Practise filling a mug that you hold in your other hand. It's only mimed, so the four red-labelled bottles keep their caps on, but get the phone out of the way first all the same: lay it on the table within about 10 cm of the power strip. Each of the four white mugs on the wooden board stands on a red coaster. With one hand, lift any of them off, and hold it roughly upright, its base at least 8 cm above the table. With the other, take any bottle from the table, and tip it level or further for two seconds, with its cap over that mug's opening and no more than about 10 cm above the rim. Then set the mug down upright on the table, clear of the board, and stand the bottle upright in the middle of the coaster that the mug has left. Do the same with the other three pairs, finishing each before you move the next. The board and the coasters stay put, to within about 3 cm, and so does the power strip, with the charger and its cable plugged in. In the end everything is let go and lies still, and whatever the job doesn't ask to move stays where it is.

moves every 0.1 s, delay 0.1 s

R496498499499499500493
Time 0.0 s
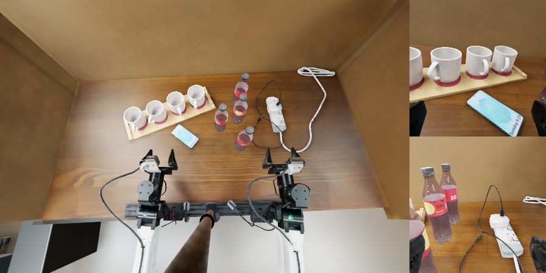C570 R568672299500501600600502500094 L447680301506511599599484496094

R492496498498497500493
R482488496496494500500
R475477494496493499500
R469468493496491499500
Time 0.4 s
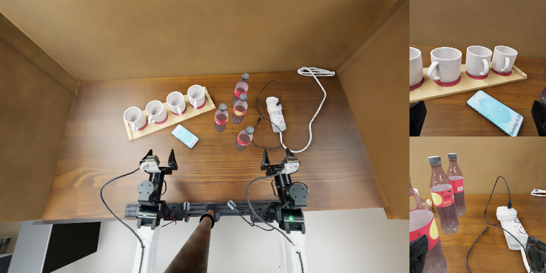C570 R562673298491509599600502509087 L447680301506511599599484496094

R469469494494492499500
R481476496496496499500
R480477497496497499500
R475479496495496499500
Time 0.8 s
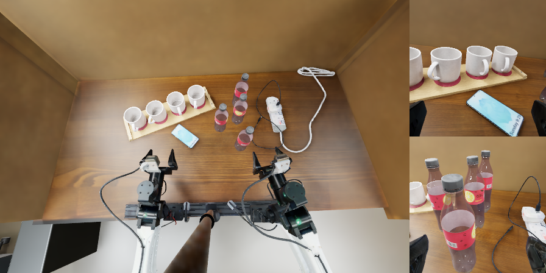C570 R550668295478518596598500522087 L447680301506511599599484496094

R474478497495495500500
R474480499495496501500
R470483500494495501500
R464484499493493500500
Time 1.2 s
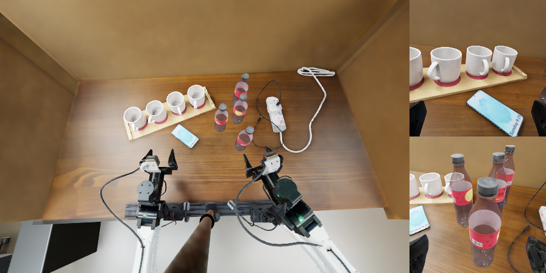C570 R538665294467527590594498535087 L447680301506511599599484496094

R478486500496497501500
R477488502497497502500
R471491502497496502500
R461493503496493501500
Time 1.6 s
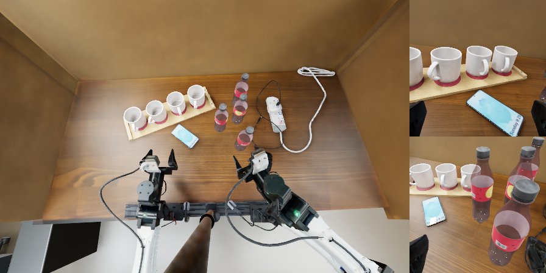C570 R528666293461535585590498543087 L447680301506511599599484496094

R472491503498496502500
R473493505498496503500
R468495507499495503500
R460499508497492502500
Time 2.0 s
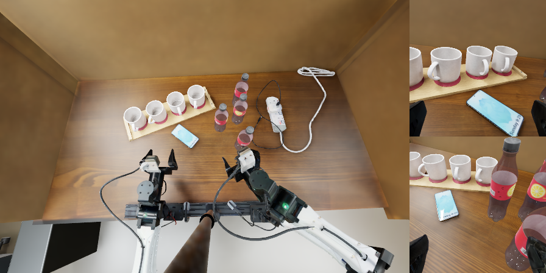C570 R518668295456540581587498549087 L447680301506511599599484496094

R470498504498494502500
R470499505498493503500
R466500508498492503500
R460507510497491501500
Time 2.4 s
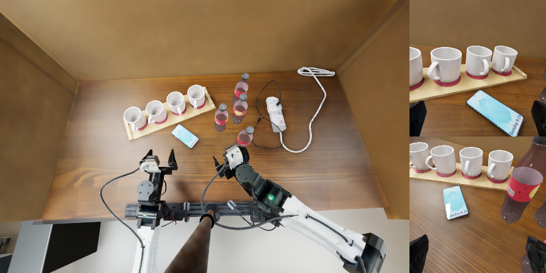C570 R509673297453544576584498554087 L447680301506511599599484496094

R470503506498492501500
R471503508498492501500
R467502513499492502500
R462509517498491500500
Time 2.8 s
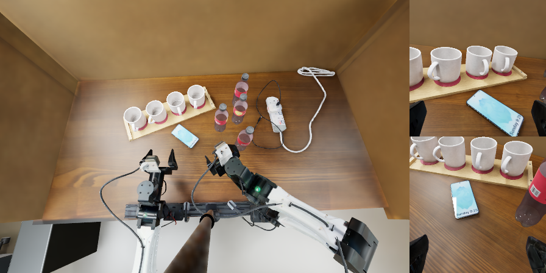C570 R500680300448549570580499560087 L447680301506511599599484496094

R472506511498493500500
R474505515498494500500
R472505520499494501500
R467511525498493500500
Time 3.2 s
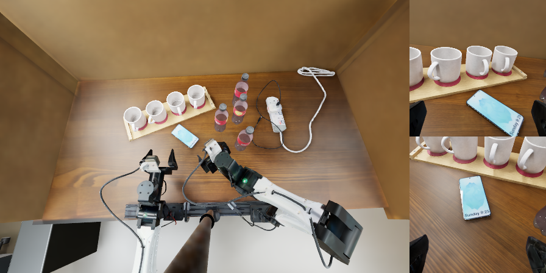C570 R492686304446554565576499565087 L447680301506511599599484496094

R476507517498494500500
R476507518498494500500
R474507523499494500500
R470514528498493498500
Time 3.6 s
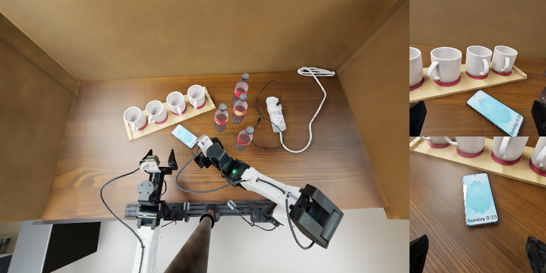C570 R485693310444559559572499569087 L447680301506511599599484496094

R478509520498494499500
R478509520498494500500
R477512523498494499500
R474520527497494498500
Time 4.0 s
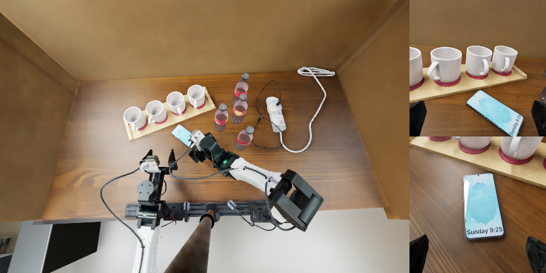C570 R478701317444563553568499573087 L447680301506511599599484496094

R482515519498495498500
R484512517498496499500
R484510517499496499500
R484512519499496499500
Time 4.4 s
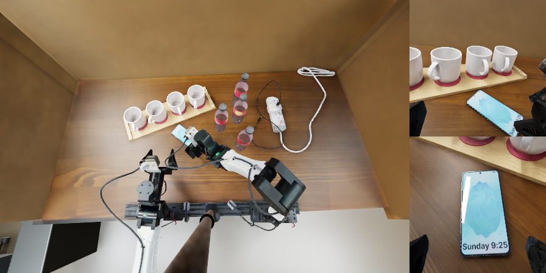C570 R473707322444567549565499576087 L447680301506511599599484496094

R488513515498497499500
R490510513499497500500
R491505512
R492504511500498501500
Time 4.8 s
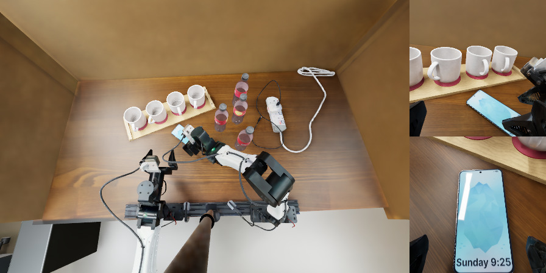C570 R472711324445569547564499577087 L447680301506511599599484496094

R492504510
R493504509
R493505509500499501500
R493504510
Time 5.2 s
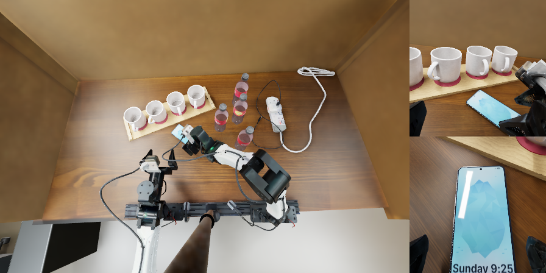C570 R471714325445570546563499578087 L447680301506511599599484496094

R493501510
R495499508
R495496508
R495496508
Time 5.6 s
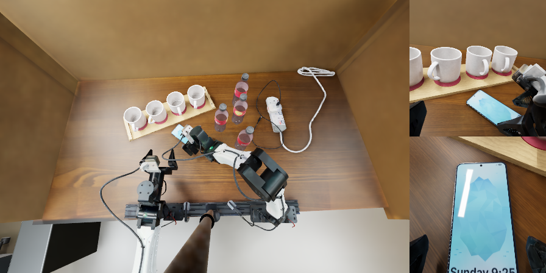C570 R471715325445570545563499578087 L447680301506511599599484496094

R495496508
R495496508
R496497506
R497499503
hold
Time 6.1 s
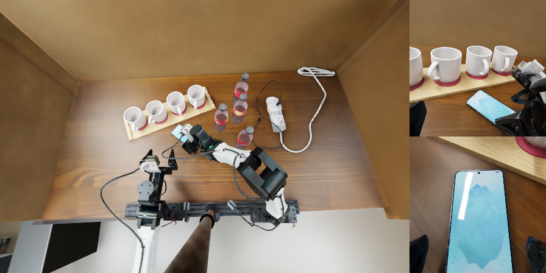C570 R469714327444569546563500578087 L447680301506511599599484496094

hold
hold
hold
R499503503
R497506505
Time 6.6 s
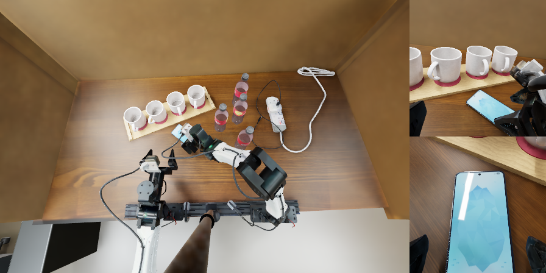C570 R469714327443568546563500578087 L447680301506511599599484496094

R498510504
R499512502
R500511501
R500510501
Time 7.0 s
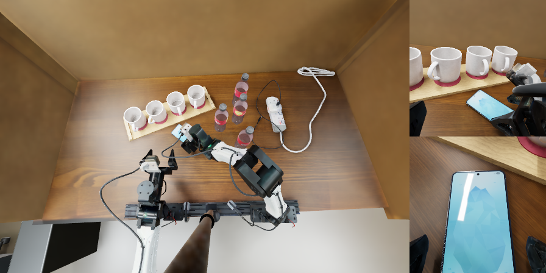C570 R468718329443568546563500578087 L447680301506511599599484496094

R501509500
R501509500
R501510500
R502509499
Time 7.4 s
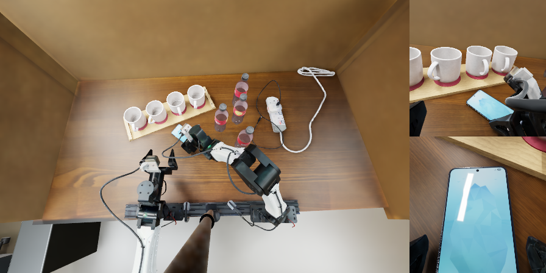C570 R468720329443568546563500578087 L447680301506511599599484496094

R503507498
R502504498
R502504498
R503504498
R503504498
R503504498
R502504498
R502504498
R502503498
R502503498
R502503498
R502503498
R502503498
R502503498499500499460
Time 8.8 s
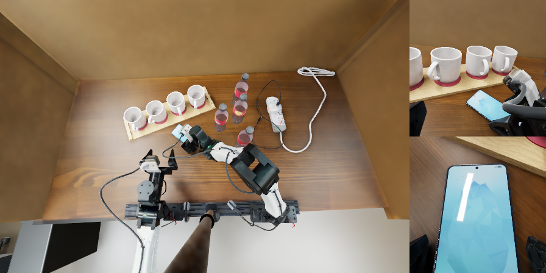C570 R468721329443568546563500578087 L447680301506511599599484496094

R502503498499500499460
R502503498499500499460
R502503498499500499460
R502503498499500499460
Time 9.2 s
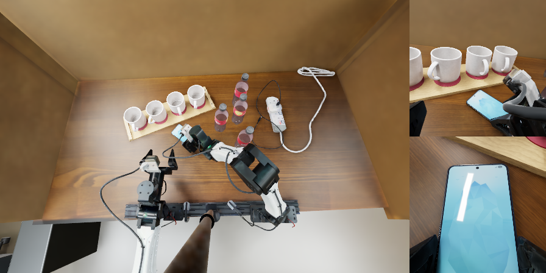C570 R468721329443568546563500578070 L447680301506511599599484496094

R502496498 L500500500500500500460
R502490498 L500500500500500500460
R504474499500501499490 L499500501499500501460
R505459499500503500490 L499500501499500501477
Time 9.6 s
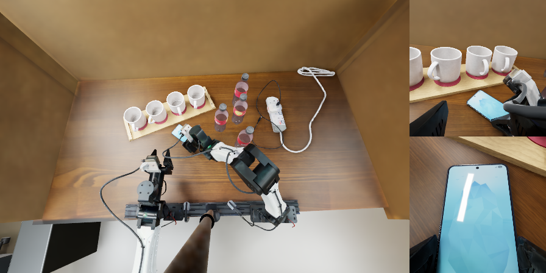C570 R469720328444570545562500578070 L447680301506511599599484496042

R502460502502503502490 L499500501499500501490
R500450507504504505490 L499497501
R500437509506505506490 L499497501499500502500
R502424510507507507490 L499497501
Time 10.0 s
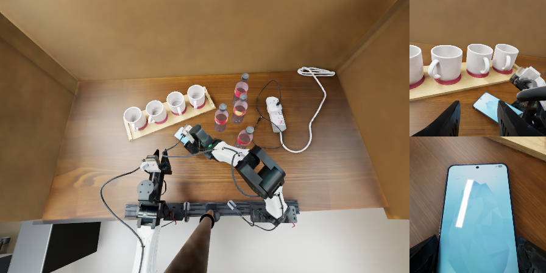C570 R473718324450577540563501578070 L446682301506513599599485496032

R497428514509506509490 L499494501
R492438517510505510490 L499492500
R496437515509505509490 L500491501501501501500
R501429513508507508490 L499492501500501501500
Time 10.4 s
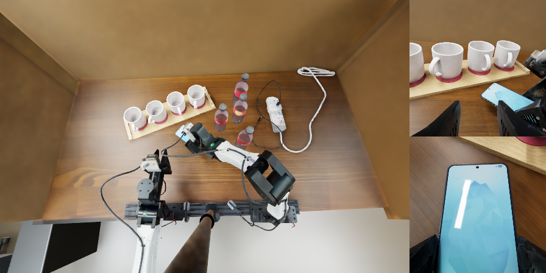C570 R475711324451577541565500576070 L446682301506514599599486496032

R497427515509506509490 L499496501
R490430519511505511490
R493427518511506511490 L501500501499501501500
R496436515509505509490
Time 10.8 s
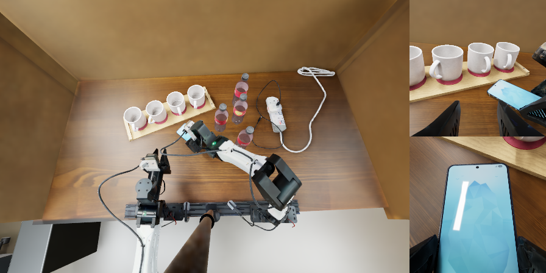C570 R477704323453577543568500574070 L446681302506515599599487496032

R500425515510507510490 L499499501498500501500
R496428517511506511490 L498498501
R499421515511507511490 L498499502498500501500
R497430515511506510490
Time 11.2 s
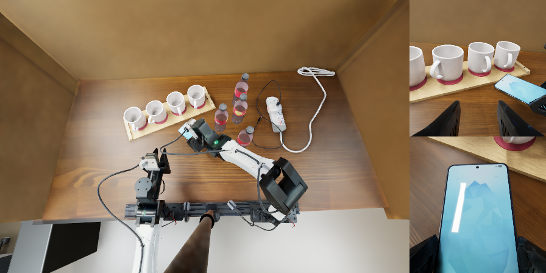C570 R480698323455578544570500571070 L445680302506517598599488496032

R501424513511507510490 L500501501498501502500
R499430514511506510490 L500500501
R504423513511507510490 L499500502498500502500
R501430514511506510490 L499501502
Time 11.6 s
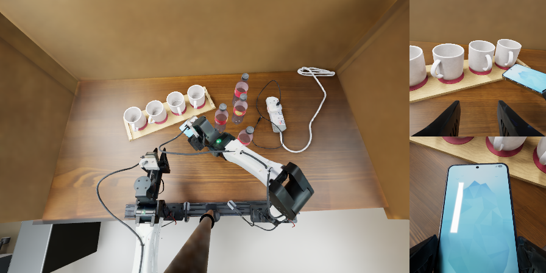C570 R483690323457578546573499569070 L445681303506519598599489496032

R505424512511507510490 L498500502498500501500
R508418511511508510490 L497499503498500502500
R506425511511507510490 L498499502
R500431513512506511490
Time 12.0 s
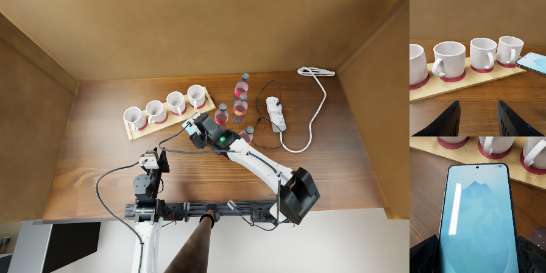C570 R486682323459577548575499566070 L445681303506521598599491496032

R505431510511507510490 L499500502498501501500
R513427506509508509490 L497500504497501502500
R510428508511507510490 L498500503497501501500
R511419510513508511490 L499500503497501502500
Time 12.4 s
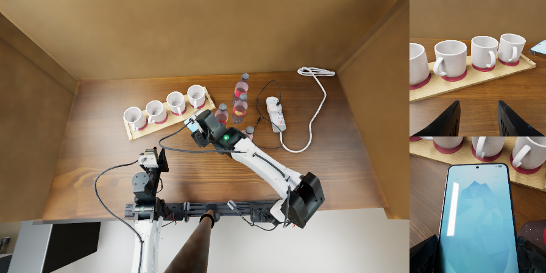C570 R489675323461578550578499562070 L444681304506524597600492496032

R507430508512507510490 L500499502
R513429506511508509490 L498501504497501502500
R519425505510509509490 L497501504497501502500
R515430506511508509490 L498501503498501501500
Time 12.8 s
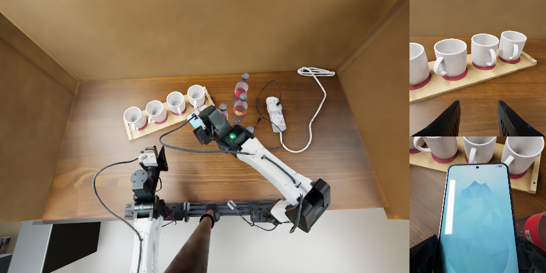C570 R494668322465579551581498559070 L443681305506527596600493496032

R516424507513508510490 L499499504498502502500
R512435504512506509490 L499499503
R519433503511507509490 L498500504498501502500
R525428502511508509490 L497500505497502502500
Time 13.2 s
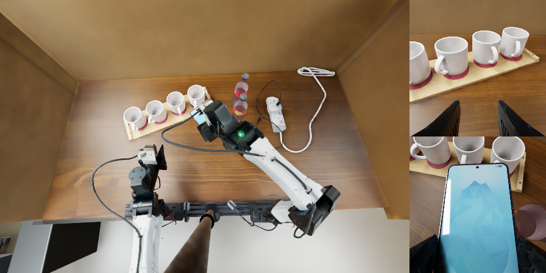C570 R498660323466577554583498555070 L443681306507529595600495495032

R530422501511509509490 L496500506496502502500
R521429502513507510490 L498499504498502501500
R512440502513505509490 L501499502
R518445500511505508490 L500499503499502501500
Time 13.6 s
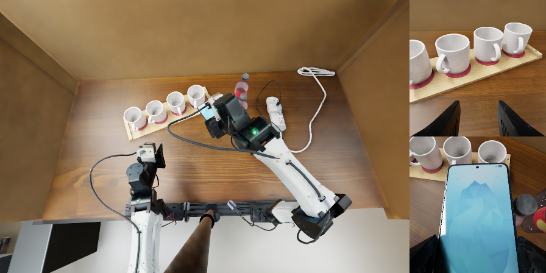C570 R505650322469576557586498550070 L441681308508533594600496493032

R528442498509507507490 L497501505497501501500
R536434498511508507490 L495501507496501502500
R526435498513506509490 L497500505498501502500
R528439496513504509490 L497500505498502502500
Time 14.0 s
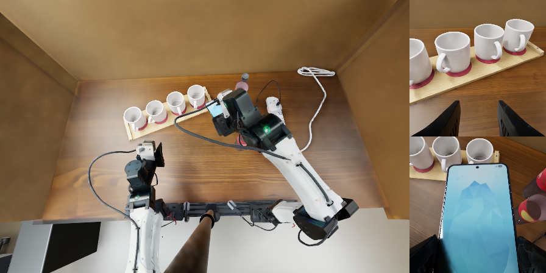C570 R514644323473576558590498544070 L440682309508536593600497493032

R534446494511503507490 L497500505498502502500
R541448493510503506490 L496501507497503502500
R527450493512501506490 L498500505498502501500
R526454492512498507490 L497500505498503501500
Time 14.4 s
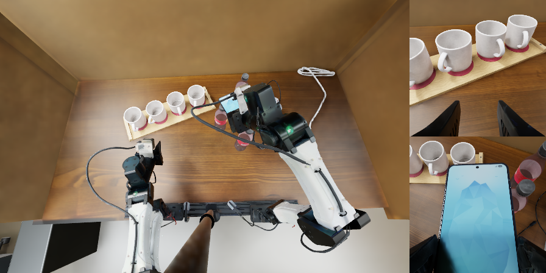C570 R526639322476576560592498538070 L439682311508540591600498492032

R531460491511497506490 L496499506498503501500
R541465491510498505490 L495501507497503502500
R527470490510497504490 L498500505498503502500
R523480489509495503490 L498500505498503502500
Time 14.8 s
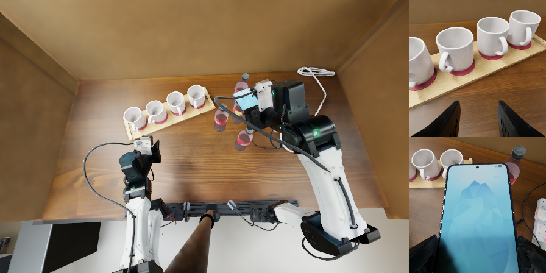C570 R539634322476573564593500536070 L437683313510543590599499490032

R526488491507494503490 L497501506498503502500
R535490493508496502490 L495502507497503501500
R521484494509495502490 L497502504498503501500
R518485494510493502490 L497501505498503501500
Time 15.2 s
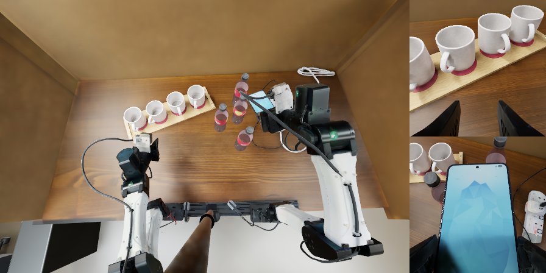C570 R551639321475574562593502536070 L435684316511547588599500487032

R521489495510493503490 L497501506498504501500
R529495496509494502490 L495502507497504502500
R516490496510493501490 L497502504498503501500
R513490498511492501490 L498502504497504501500
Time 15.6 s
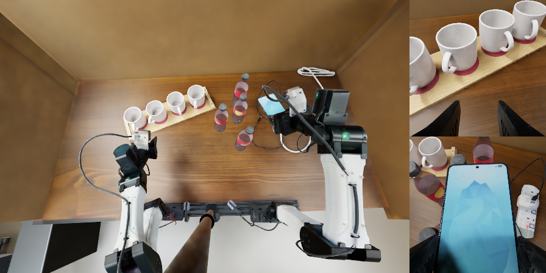C570 R561644321474575561593503536070 L433684318512549586599501485032

R517493499511493501490 L496502505496504501500
R525498500510495500490 L495503507496504501500
R514493500510494500490 L497502505498504501500
R513494503510494500490 L497503505498504501500
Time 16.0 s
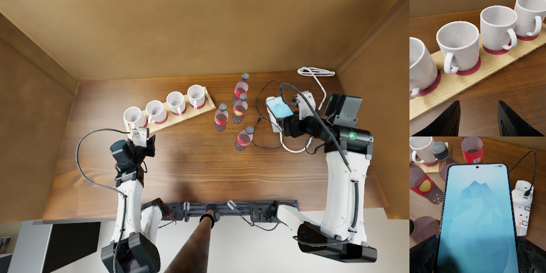C570 R570650321473573562593504536070 L431685320514552584598502482032

R516498506510494500490 L496503506497504501500
R523506507508496500490 L495503507496505501500
R514502507507496500490 L497502504497504501500
R513503509507496500490 L497502505497504501500
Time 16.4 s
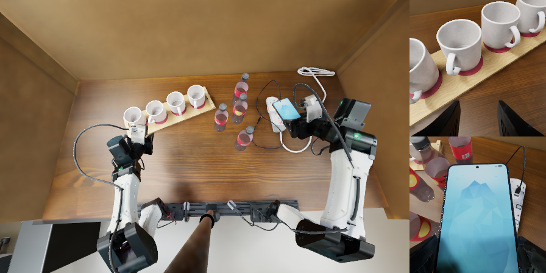C570 R578656322472572563593504536070 L429685322516555582598502479032

R516504512508497500490 L496502506497505501500
R523510514507499500490 L493503508496505501500
R515505510506498500490 L496502505497504501500
R514504512506499500490 L496502505498504500500
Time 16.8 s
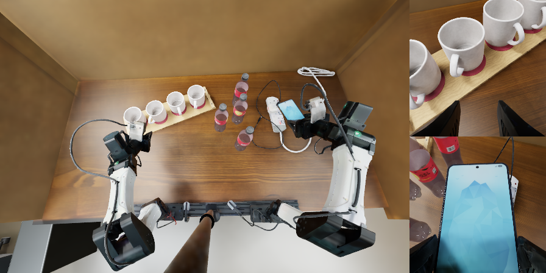C570 R587664325473572564594504535070 L427686325519558579597503475032

R516504516508500499490 L495503506497505500500
R522510518507502499490 L493504507496505500500
R515507512504501500490 L497503505497504500500
R514506514505502500490 L497502505498504500500
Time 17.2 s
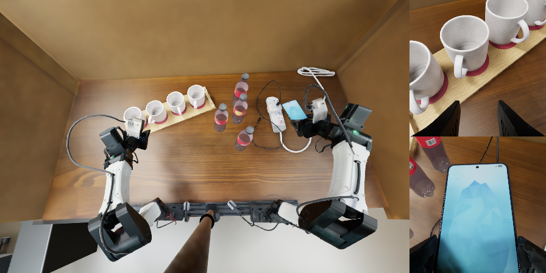C570 R593671329475571566595504532070 L424686328521561577596502472032

R518505520506503499490 L496503506497505500500
R523511522505505500490 L493505508497505500500
R516507516504505501490 L496504505498504500500
R516507516504507500490 L497504504498504499500
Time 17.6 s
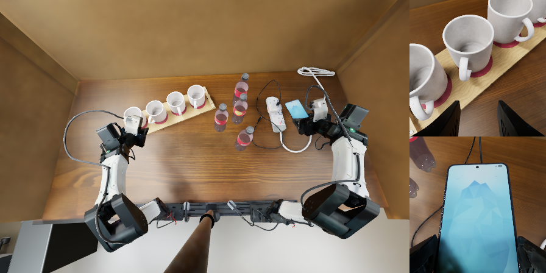C570 R599679334478570568596502528070 L422687330523563574595503469032

R519507521505508500490 L497504505497504499500
R524513525504510500490 L495505507497504499500
R518510517502508501490 L497505504498504499500
R518509517502509501490 L498505503498503499500
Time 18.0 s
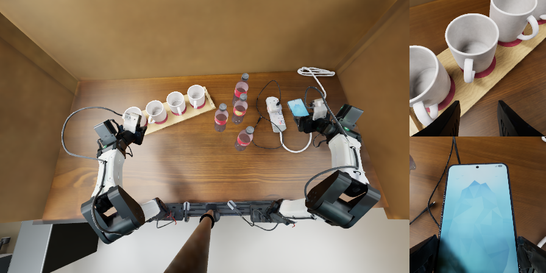C570 R605687339484570569598502521070 L420688333525565572594502466032

R520507522504510499490 L498506504498503499500
R523513527504512499490 L497506506497504498500
R517509519502510500490 L499506503497503498500
R515510520502510501490 L500506503498503499500
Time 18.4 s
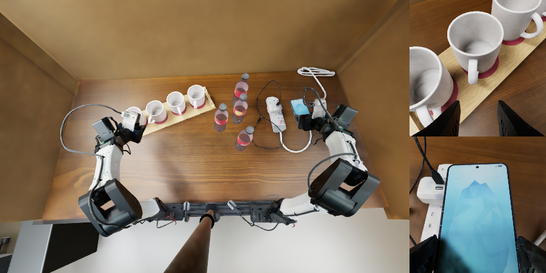C570 R611695345491570571599501511070 L418689335527566570593501463032

R517509525504510500490 L500506503499503499500
R520514529504512499490 L500507505498503498500
R513507523503509499490 L501507503498502498500
R512504525504509499490 L502506502498501498500
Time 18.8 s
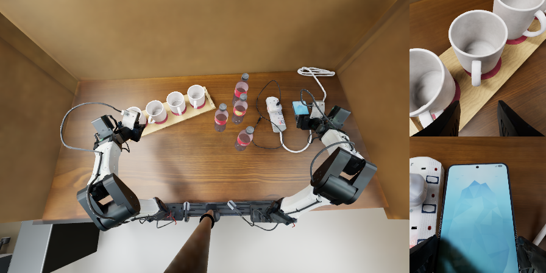C570 R616706348498572569600503501070 L417690336528567569592501461032

R514502530507509498490 L502506502
R515507532506509498490 L502507503498502498500
R512502527505508498490 L503506503498502498500
R511494526507506497490 L504505502
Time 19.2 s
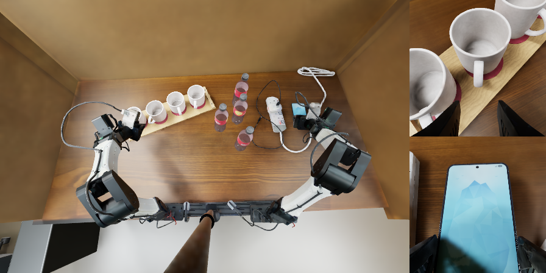C570 R619717352503574568600503493070 L416692338528568568592501461032

R511487528509505496490 L505505501
R510488526508504497490 L505506501
R508489524507503497490 L505506501
R507487523507503497490 L505504501
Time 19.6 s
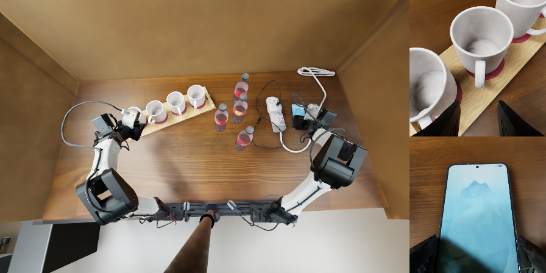C570 R621720354506572569599502489070 L416693338529568567592500461032

R505487520506503497490 L505503501
R504490518505502498490 L506503502
R504492517504502498490 L506503502
R504495516504502498490 L504503502
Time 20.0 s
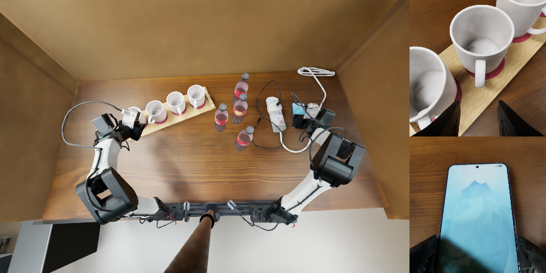C570 R622721356508570571599501488070 L416693338529568567592500461032

R503497514504502499490 L504503501
R502497513503502499490 L504502501
R501496511 L504502501
R501496510 L505502501
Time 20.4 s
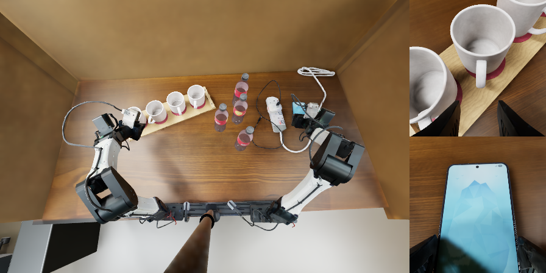C570 R622721357509569572599500488070 L416693338529568567592500461032

R501496510 L504502501
R501496510 L504501500
R501496510 L503501500
R500496509
